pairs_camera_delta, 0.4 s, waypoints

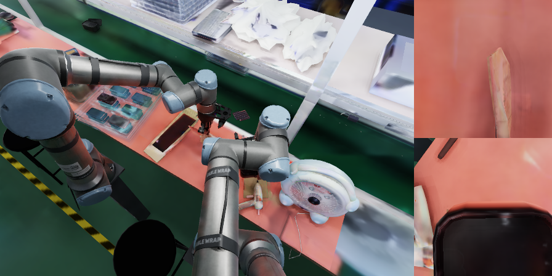R 183 114 834, 1 55 84, -11 -83 54, 69. L 0 -28 985, 1 55 83, -42 76 -50, 9. Camera 944, -1 -55 -84

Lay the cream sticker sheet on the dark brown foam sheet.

R: position x=+0 y=+0 z=+0 rotation rx=+0.0 ry=-0.1 rz=-0.1 grip=-40 | L: position x=-39 y=-17 z=+15 rotation rx=-0.3 ry=-18.4 rz=-28.1 grip=-8
